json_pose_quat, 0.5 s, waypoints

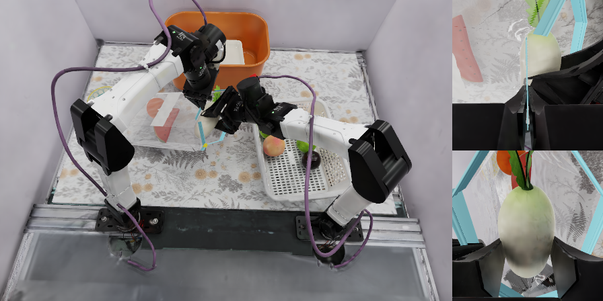R 287 70 160, 46 69 -56, -16 -56 -81, 50. L 297 92 214, 29 -13 -95, -30 -95 4, 1. Camera -180 20 853, 46 0 -89, 4 -100 2
{"right": {"position": [0.287, 0.070, 0.160], "rotation": [0.433, -0.865, 0.181, -0.175], "gripper": 0.050}, "left": {"position": [0.297, 0.092, 0.214], "rotation": [0.042, 0.976, -0.145, 0.156], "gripper": 0.001}}

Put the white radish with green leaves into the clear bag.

{"right": {"position": [0.287, 0.073, 0.147], "rotation": [0.430, -0.866, 0.190, -0.173], "gripper": 0.063}, "left": {"rotation": [0.041, 0.976, -0.144, 0.157], "gripper": 0.000}}
